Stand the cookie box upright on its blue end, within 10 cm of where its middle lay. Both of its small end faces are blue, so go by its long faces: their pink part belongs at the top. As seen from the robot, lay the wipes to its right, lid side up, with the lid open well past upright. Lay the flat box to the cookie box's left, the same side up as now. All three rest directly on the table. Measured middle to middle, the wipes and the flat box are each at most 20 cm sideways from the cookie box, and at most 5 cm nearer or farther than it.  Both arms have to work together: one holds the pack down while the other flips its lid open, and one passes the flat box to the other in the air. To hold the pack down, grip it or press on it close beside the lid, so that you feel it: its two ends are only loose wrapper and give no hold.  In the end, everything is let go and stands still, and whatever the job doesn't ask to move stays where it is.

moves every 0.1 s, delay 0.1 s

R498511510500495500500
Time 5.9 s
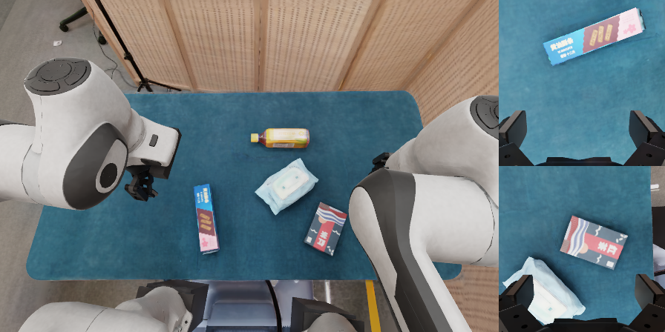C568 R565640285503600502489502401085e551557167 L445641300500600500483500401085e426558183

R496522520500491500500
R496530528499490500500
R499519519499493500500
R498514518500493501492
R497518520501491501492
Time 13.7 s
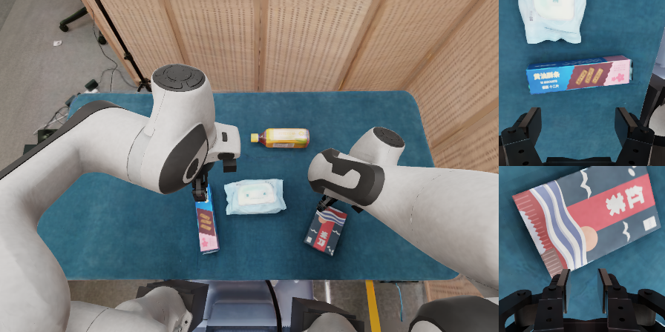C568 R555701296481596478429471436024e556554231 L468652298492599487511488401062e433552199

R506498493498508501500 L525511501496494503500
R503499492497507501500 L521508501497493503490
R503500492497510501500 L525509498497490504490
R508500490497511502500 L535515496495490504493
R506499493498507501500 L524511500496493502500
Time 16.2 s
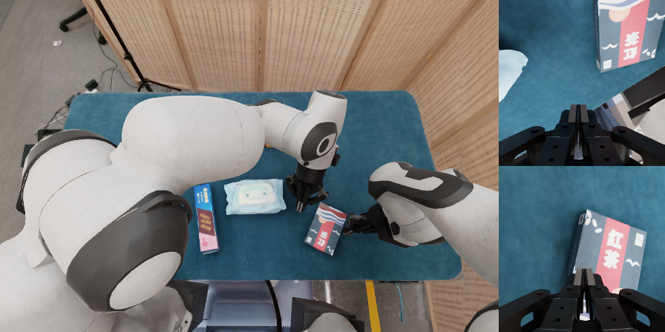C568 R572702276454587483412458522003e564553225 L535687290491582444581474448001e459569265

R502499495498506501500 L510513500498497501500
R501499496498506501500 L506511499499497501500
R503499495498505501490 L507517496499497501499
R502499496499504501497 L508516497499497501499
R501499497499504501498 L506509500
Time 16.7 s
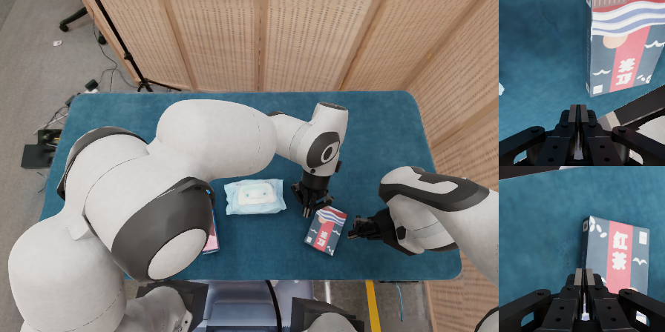C568 R574702273451586485415458533002e565553224 L541696288493580441585474454001e464576270

R501499497499503501499 L504506501499498501499
R501499497499503501499 L503507499
R500499498 L503508499
R501499498500502500499 L504507500499499500499
R500499498500503500499 L504506499
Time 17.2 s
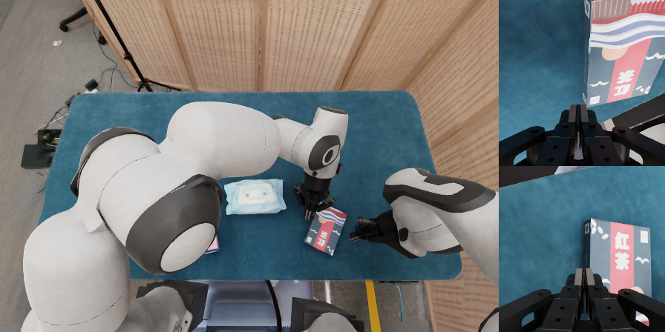C568 R575702272450585485417458538002e566553224 L542700288493580440586474456001e466579272

L503505500
L501502500
hold
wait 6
R498514498 L500515500
R495528497500502500499 L499530499500501500499
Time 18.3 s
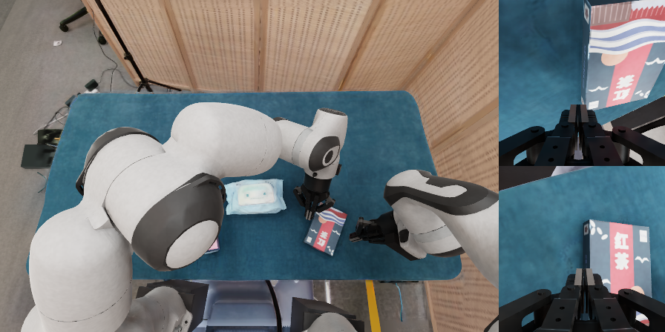C568 R575702272450585487418458540002e566553224 L543702288493579439587474457001e466580273

R496526497 L499527499
R497517502 L502517499
R497508506 L504507501
R495509504 L505508498
R493507503 L506508496
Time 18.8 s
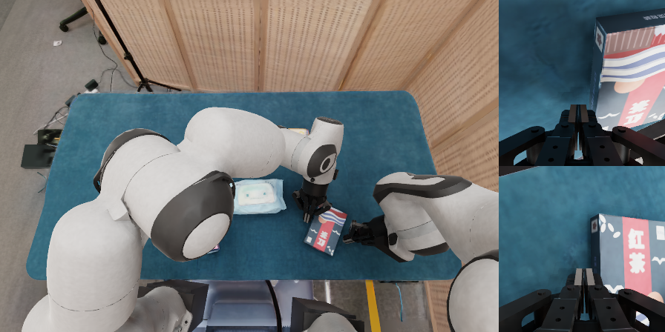C568 R573711271449585488419458541002e566556233 L544711287493579439586474456001e469585275

R494501506 L505502499
R494500504 L503499500
R496500502
R496499502
R496495502 L501500499
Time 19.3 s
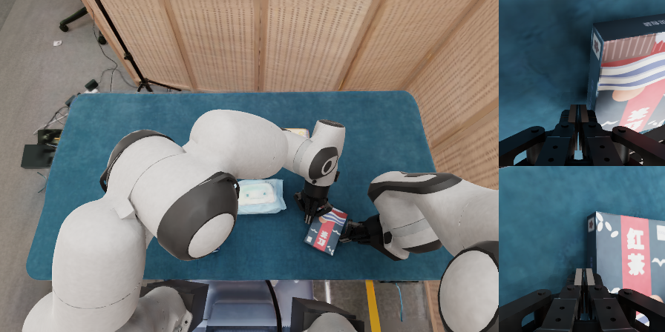C568 R571713272450586488419458541002e565557235 L545713287493579439586474456001e470586275

R495490503
R493485503 L500500499
R491482503 L500500500
R488481504 L499500500
R487481505 L499500500
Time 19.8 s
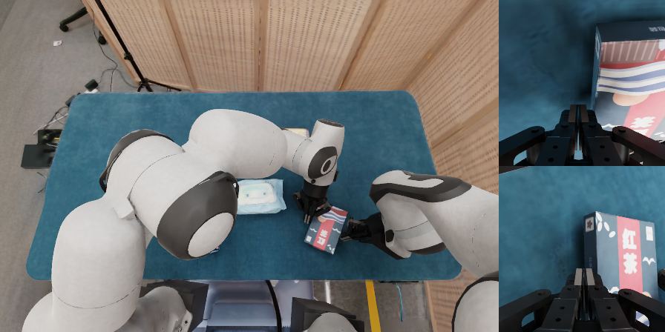C568 R570707273450586488419459541002e565554228 L544713287492579439586475456001e470586276

R485482506 L499500500
R484483506 L499499500
R483485507 L499499500
R483486507 L499499500
R482488507 L499498500
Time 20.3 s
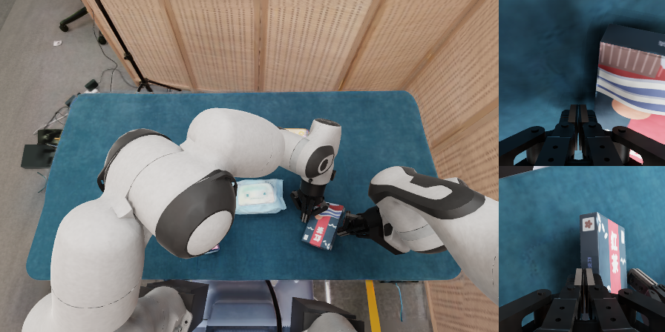C568 R565699276450586488419458541002e563551219 L542713288492579439586475456001e469586276

R482489508 L499498500
R481491508497500497499 L498498501
R482493508496500494499 L495500502
R482495508494499490499 L490495504
R483497507493500488499 L486491507
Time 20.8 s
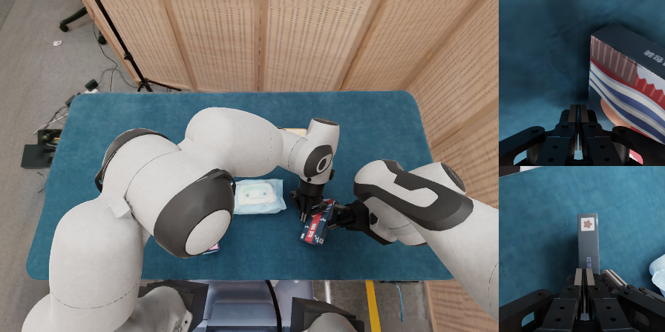C568 R557693280452587486418462542002e561550213 L541713288493579439586474456001e469586276

R484499507493500487499 L480480509
R486500506493500488499 L477474511
R493502503496500493499 L483481507
R494503502496500494499 L484482507
R494503502495500493499 L483481506
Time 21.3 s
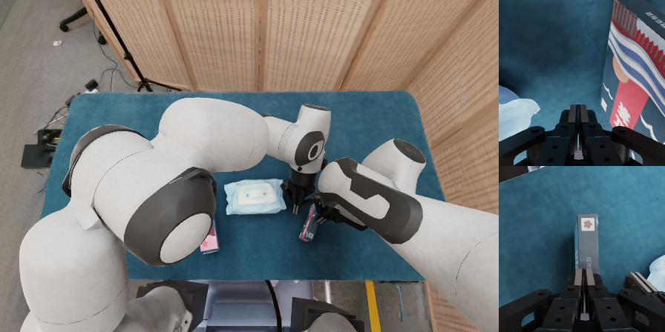C568 R549691284470593477412483545002e558550213 L533703293493579439586474456001e463578273

R493503503496499494499 L483481507
R495504502498500497499 L482478508
R502504499 L484481506
R501504499 L486484506
R498500501499500498499 L487483506497500495519
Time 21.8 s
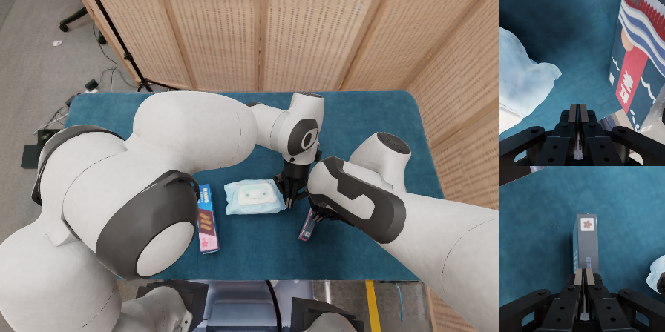C568 R546691285475593474412489545002e557550215 L527693296493579439586474456001e458573270

R496496502498500497499 L489487503495501490519
R495494503498500497499 L488487504494500490516
R498495502 L491490503497500494506
R502497501499500499540 L495493500498500495520
R502499500499500499540 L496494500498500495520
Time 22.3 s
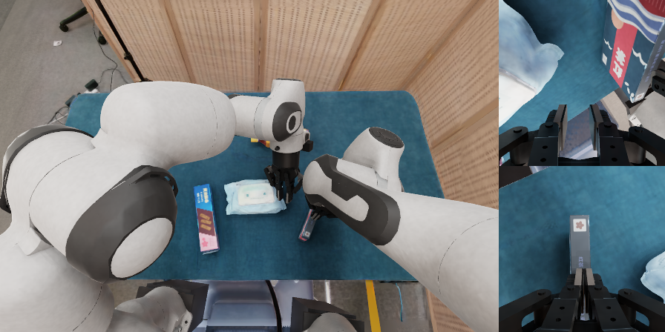C568 R545689286478594473411492546003e556550215 L523686298503575434582460458020e453570268

R502498501499500499540 L492493503497500495520
R502498501499500500540 L492493503497500496513
R502498501500500500532 L495494501497500496500
R502499502500500500523 L495494501498500496500
R501499502500500500514 L493494502498500496500
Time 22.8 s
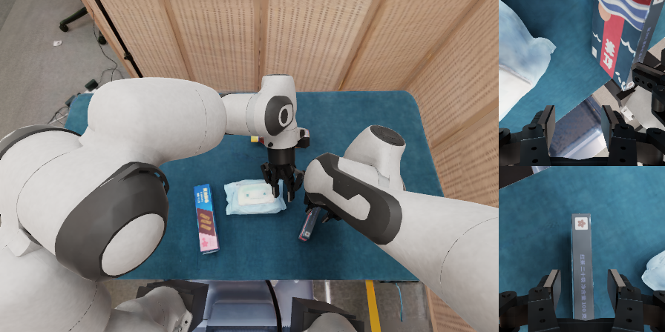C568 R545689286478594473411493546041e556550215 L522684298509572431578452460040e451569268

R501500501499500500506 L494496502
L496499500
hold
L498501500
L497501501
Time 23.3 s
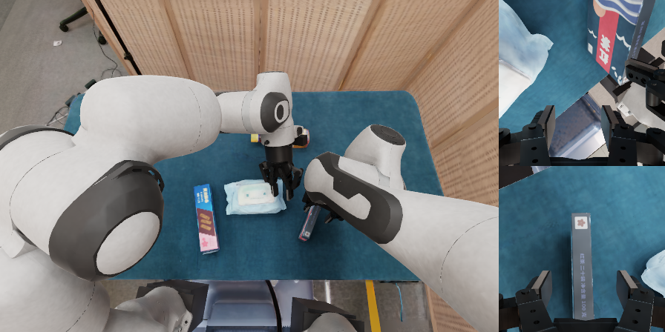C568 R545688287478594473411493546055e556550215 L521682299511570430577449461040e450568268

L497501501
L498501500
hold
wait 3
R501512502 L493499501499497494500
R502524504 L486499501499493488500
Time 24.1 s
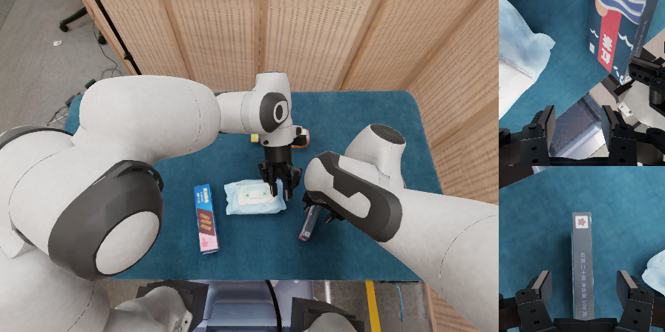C568 R546689287478594472411493546055e556550216 L520682299512570430576448461040e449568268

R502528505501500500495 L480499502498490486500
R500522503501500500495 L482499500499491486500
R498508501501500500460 L488498500499492486500
R498502500500500500460 L487499500499491487500
R499499500501500500460 L484498501498491487500
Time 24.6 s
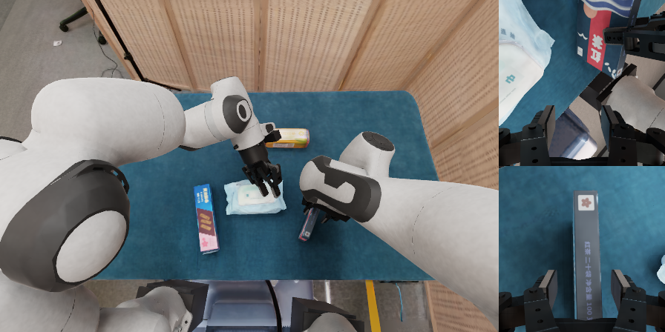C568 R546698288479594472411494545042e555552225 L511681300539562432566430474040e441564264

R500499500501500500463 L485498501498491486500
R500499500501500500473 L485498501498492486505
R499499499500500500482 L484498501499492486505
R497484500501499505482 L486497501499492487500
R496469501502497510482 L487497501498492487500
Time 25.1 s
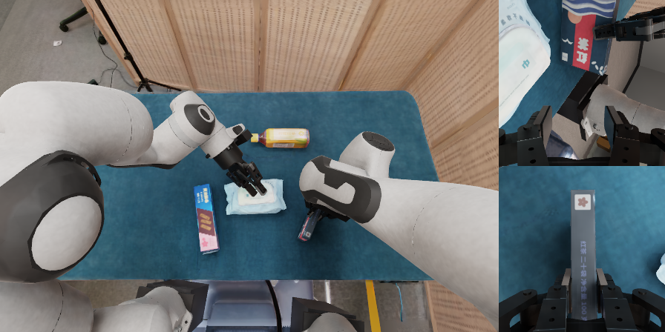C568 R546698288478594472411493545018e556552224 L503681301563548439550415484045e434562263

R498472501502498509490 L492498500499495492500
R498482501503497511490 L490498502499494491500
R494491502504495515490 L489497502499493489500
R493485503504495519490 L483498502498491486500
R495482504504495519490 L482499502498491486500
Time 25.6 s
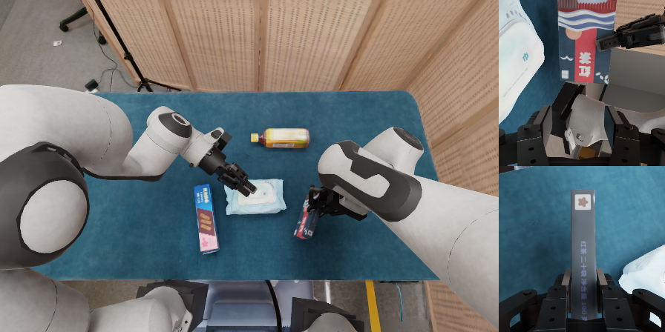C568 R544687288460588475412470538018e558550218 L496680301578534447534406491045e428563264

R491483504504495519490 L486498503498492486500
R490486505505495519490 L486497503498492486500
R487488507504495519490 L484498503498491486500
R485489508504495518490 L483498503499491486500
R480491509504494518490 L484498502499492486505
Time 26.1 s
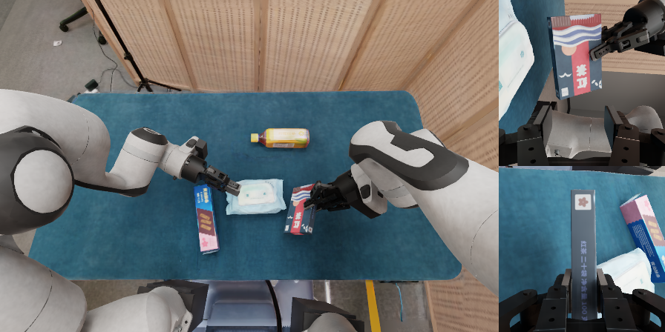C568 R538679290434571476425439526018e560551221 L487679302591511460511401498045e419568269

R478493510505495518490 L485497504498492486505
R475495512504495519490 L484498504498491486500
R473496514504495519490 L483498504499491486500
R469496515504494519490 L490499503499495492500
R469497515505495518490 L498500502
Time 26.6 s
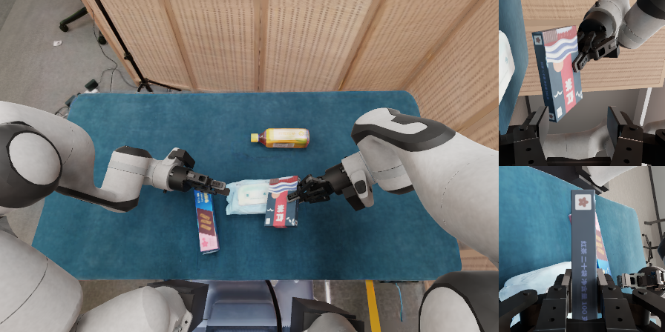C568 R525676295416548473448416514018e559556235 L479678303596488475487401500050e409575274

R470496514505495518490 L503498502
R471496514504495518490 L502498501
R469497515504495519490
R470498515504495518490
R482499509502497511490
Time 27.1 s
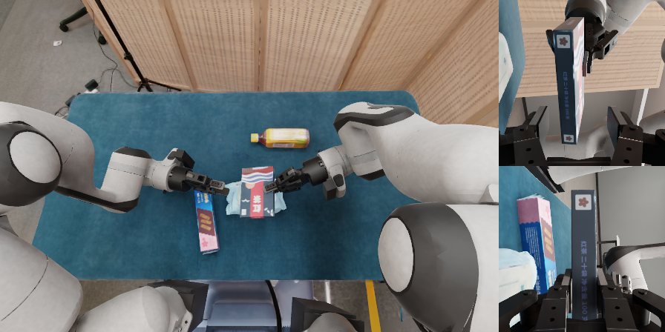C568 R510674301408523468475403503018e558564250 L479678303596487475487401500050e408576275

R486499505501499504490
R486498502
R482500500
R485502500
R490501501500500501490
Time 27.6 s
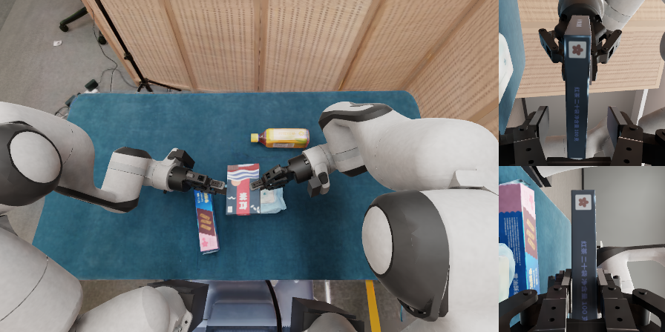C568 R500675303407515466484401500018e556569256 L479678303596487475487401500050e408576275

R492501502
R492501502
R493501502
R493500501
R493501501
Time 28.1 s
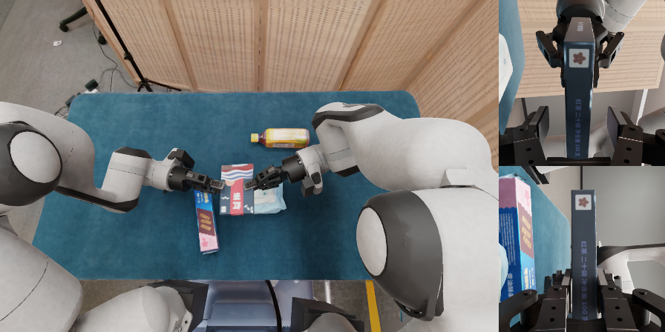C568 R495675303407514465485401500018e555569256 L479678303596487475486401500050e408576275

R495501501
R498501501
hold
hold
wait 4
L500500500500500500460
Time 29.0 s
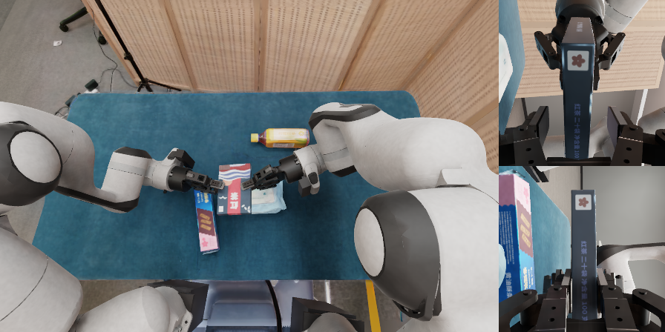C568 R493676304407514466485401500018e554569256 L479678303596487475486401500050e408576275

L500500500500500500460
L500500500500500500460
L500500500500500500464
R500499500 L500500500500500500474
R500499500500500501484 L500500500500500500484
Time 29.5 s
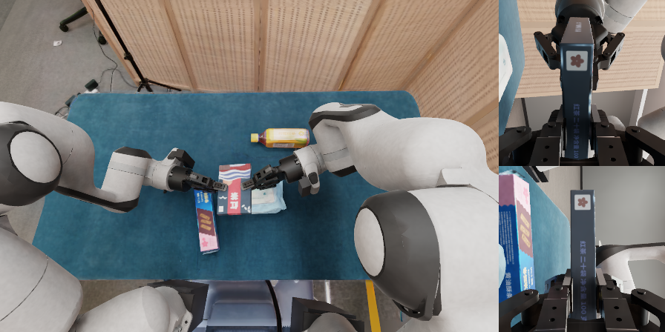C568 R493676304407514466485401501016e554569256 L479678303596487475486401500016e408576275

R500499500500500501484 L500500500500500500484
R500499500500500501484 L500500500500500500484
R500499500500500500529 L500501500
R500499500500500500529
R500500500500500500528
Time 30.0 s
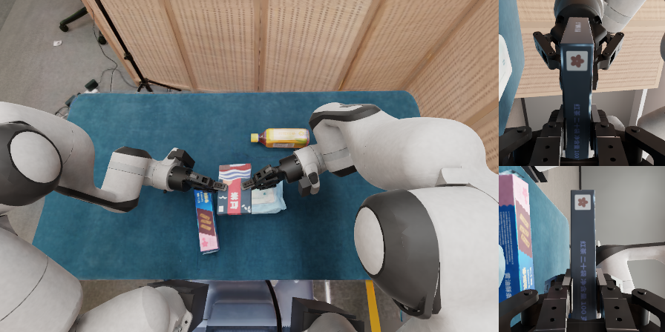C568 R493675304407513466486401501022e555570257 L479678303596487475486401500017e408576275

R500501500500500500519 L500499500501500500483
R513501500502499499508 L485501500501500502483
R525500501504498499500 L470503499500500505483
R534497502505498499500 L459505499500500506490
R520496500503499500500 L475501499500500503490
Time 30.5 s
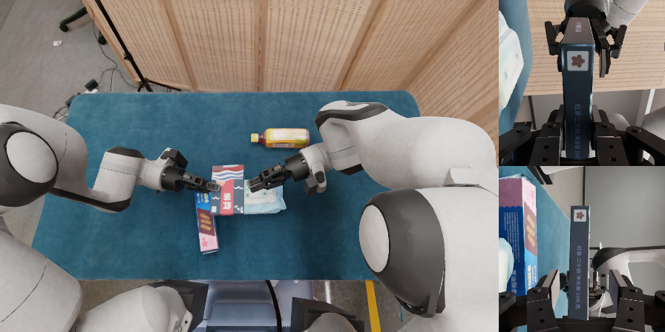C568 R500675304408515465485401497043e556569256 L471679303597492475491400500017e407575273

R507500500506497499495 L480503499500501506490
R502503501510495498495 L476506499500501511490
R507504504512495497500 L463505499500500514490
R507501502507498499500 L476500498500500507490
R505502501507498499496 L481504496500500507490
